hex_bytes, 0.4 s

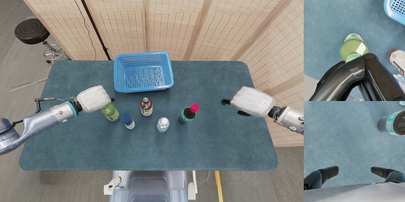R 335 489 171, 0 100 1, -83 0 56, 55, tips -12 93 120, -25 140 134, -27 83 82, -42 84 70, -57 82 62. L -214 533 202, -1 100 -2, 87 1 50, 28, tips 15 98 114, 33 124 133, 32 80 80, 45 82 66, 61 82 59. Camera 740, 1 92 38, 100 -1 0

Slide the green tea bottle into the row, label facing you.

8008008008008008005B48008008008008008008008008008008008008008008007138018418028138FCFFF800800800800800800800800800800800800800800800
